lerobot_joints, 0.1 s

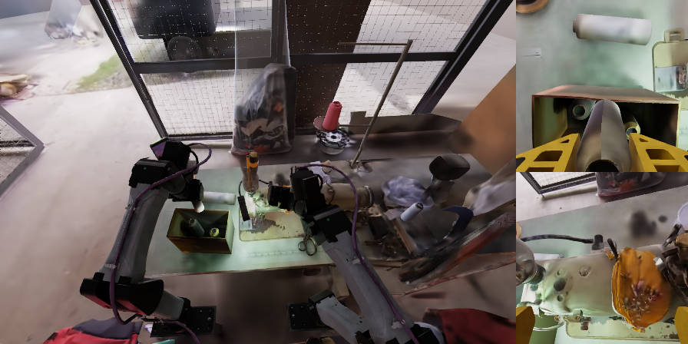R joints 20 65 72 -46 5 23, 314 -133 636, 76 18 -63, 2 -97 -25, 86. L joints -10 91 109 -86 -2 -7, 324 183 630, 37 -2 -93, -3 -100 1, 28. Camera -59 -34 1196, 64 -1 -77, -3 -100 -2
{"right_j1.pos": 19.6, "right_j2.pos": 64.9, "right_j3.pos": 71.9, "right_j4.pos": -46.1, "right_j5.pos": 5.2, "right_j6.pos": 23.0, "right_grip.pos": 93, "left_j1.pos": -9.6, "left_j2.pos": 90.8, "left_j3.pos": 108.5, "left_j4.pos": -85.9, "left_j5.pos": -2.4, "left_j6.pos": -7.5, "left_grip.pos": 30}

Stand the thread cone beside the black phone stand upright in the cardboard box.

{"right_j1.pos": 10.7, "right_j2.pos": 64.8, "right_j3.pos": 69.9, "right_j4.pos": -31.3, "right_j5.pos": -2.7, "right_j6.pos": 14.4, "right_grip.pos": 94, "left_j1.pos": -11.3, "left_j2.pos": 88.2, "left_j3.pos": 107.4, "left_j4.pos": -86.1, "left_j5.pos": -4.1, "left_j6.pos": -10.2, "left_grip.pos": 0}
